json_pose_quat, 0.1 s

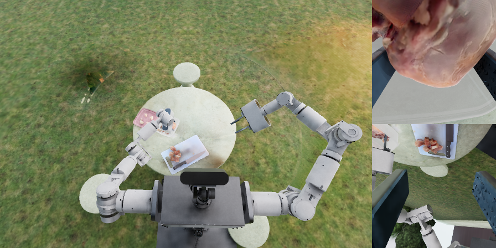R 435 -216 344, -13 68 -72, -88 -42 -24, 51. L 612 183 43, 25 -17 -95, 96 -11 27, 64. Camera -121 42 1355, 50 3 -87, 2 -100 -2
{"right": {"position": [0.435, -0.216, 0.344], "rotation": [0.284, -0.806, 0.460, 0.241], "gripper": 0.051}, "left": {"position": [0.612, 0.183, 0.043], "rotation": [0.147, 0.743, 0.652, 0.039], "gripper": 0.064}}

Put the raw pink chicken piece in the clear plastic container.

{"right": {"gripper": 0.050}, "left": {"position": [0.612, 0.183, 0.038], "rotation": [0.146, 0.745, 0.650, 0.039], "gripper": 0.024}}
